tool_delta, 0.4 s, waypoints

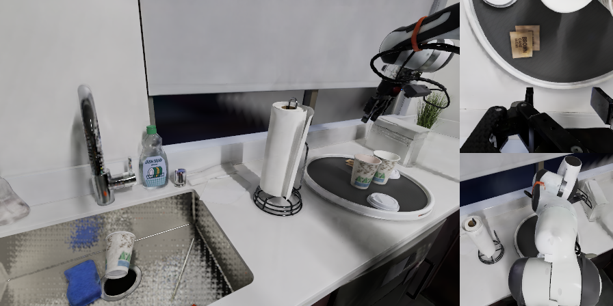R 562 210 862, -16 96 22, -84 -1 -54, 62. Camera 450, 2 40 92, 100 -5 0

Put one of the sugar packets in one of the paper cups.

R507448569501504497501
